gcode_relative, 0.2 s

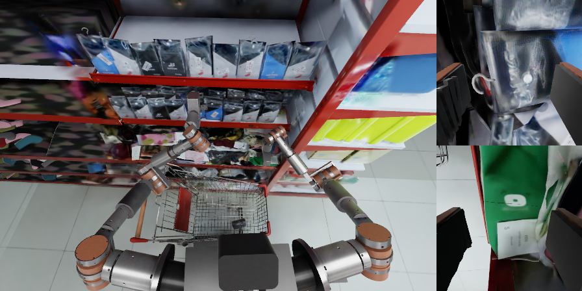R 546 -264 394, 8 -15 -99, 99 -8 9, 50. L 679 135 798, 90 -4 -43, -43 3 -90, 54. Camera 25 55 1538, 48 -2 -88, -4 -100 0

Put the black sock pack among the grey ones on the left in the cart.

T1 G91 G1 X0.0 Y0.0 Z0.0 A0.0 B0.0 C0.0 S50.1
T2 G91 G1 X-3.7 Y1.4 Z1.2 A-0.1 B0.5 C0.2 S54.7
